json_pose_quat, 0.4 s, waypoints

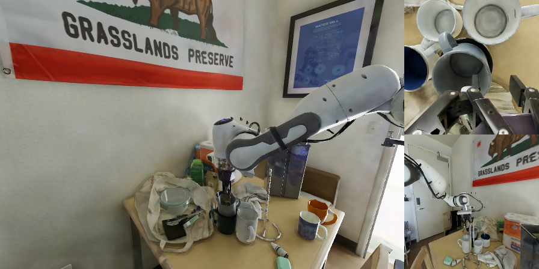R 680 129 186, 2 -17 -99, -65 75 -14, 42. Camera 279 604 604, 75 -62 -22, -63 -78 1
{"arm": {"position": [0.680, 0.129, 0.186], "rotation": [0.021, 0.346, -0.934, 0.083], "gripper": 0.042}}

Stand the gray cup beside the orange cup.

{"arm": {"position": [0.690, 0.127, 0.144], "rotation": [0.022, 0.323, -0.943, 0.080]}}
